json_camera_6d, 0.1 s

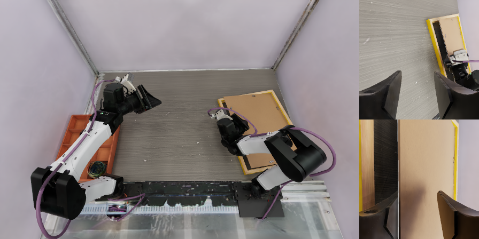R 309 23 901, 41 -52 75, 54 -52 -66, 48. L -108 -73 770, 60 -40 69, 67 -21 -71, 48. Camera 859, -2 -50 -87
{"right": {"position": [0.309, 0.023, 0.901], "rotation": [-0.729, -0.681, -0.069, 0.545, -0.517, -0.660], "gripper": 0.048}, "left": {"position": [-0.108, -0.073, 0.770], "rotation": [-0.432, -0.891, -0.141, 0.673, -0.215, -0.708], "gripper": 0.048}}

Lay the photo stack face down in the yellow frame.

{"right": {"position": [0.307, 0.020, 0.902], "rotation": [-0.620, -0.759, -0.198, 0.718, -0.448, -0.532], "gripper": 0.058}, "left": {"position": [-0.108, -0.073, 0.770], "rotation": [-0.432, -0.891, -0.141, 0.672, -0.214, -0.709], "gripper": 0.048}}
